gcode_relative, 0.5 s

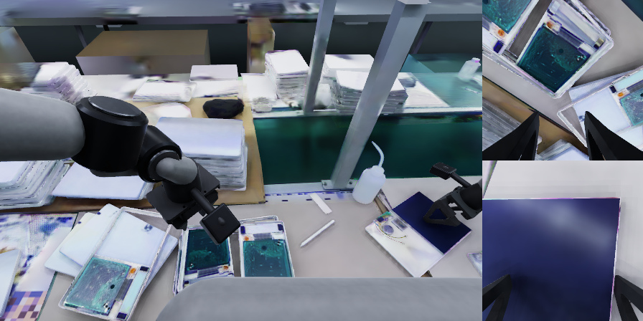R 420 -485 30, 17 26 -95, 49 -86 -15, 89. L 297 150 207, 1 1 -100, -71 71 0, 40. Base. Camera 63 60 600, 70 0 -71, 0 -100 0

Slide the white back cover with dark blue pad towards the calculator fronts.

T1 G91 G1 X-18.8 Y34.9 Z0.2 A0.0 B0.0 C0.0 S89.2
T2 G91 G1 X0.0 Y0.0 Z0.0 A0.0 B0.0 C0.0 S39.7
